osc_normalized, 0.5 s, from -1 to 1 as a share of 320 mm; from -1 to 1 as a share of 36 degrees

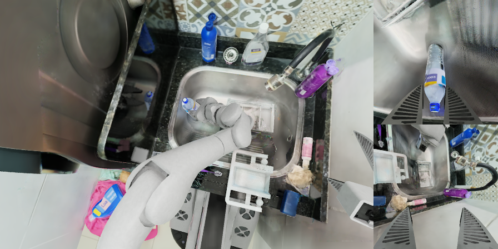R 462 -239 532, 57 3 -82, 82 -6 57, 119. L 644 190 191, 33 53 -78, -91 41 -10, 50. Camera 354 65 1027, 23 16 -96, 22 -97 -11

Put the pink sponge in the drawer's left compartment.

[0.000, 0.000, 0.000, 0.000, 0.000, 0.000, -0.98, -0.001, -0.001, -0.001, 0.000, 0.000, 0.000, 0.14]
